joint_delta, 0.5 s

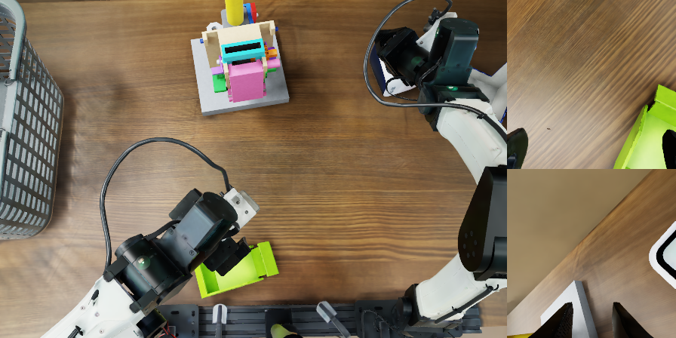R joints -4 106 68 6 -22 46, 524 -222 168, 81 32 -49, -21 -63 -75, 28. L joints -46 52 39 -47 -6 5, 175 96 146, 43 -30 -85, -74 -66 -14, 89. Camera 44 41 903, 29 0 -96, -2 -100 0

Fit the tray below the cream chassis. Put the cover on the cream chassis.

R484498557394662371501 L502405404464643660501
